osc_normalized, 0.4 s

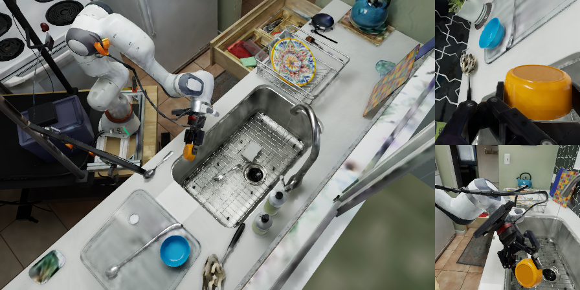R 359 -332 122, -25 -87 -43, -45 49 -75, 72. Camera 434 -866 1230, 3 45 -89, 100 -7 0

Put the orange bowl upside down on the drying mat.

[-0.450, -0.506, -0.072, 0.405, 0.645, -0.109, 0.27]
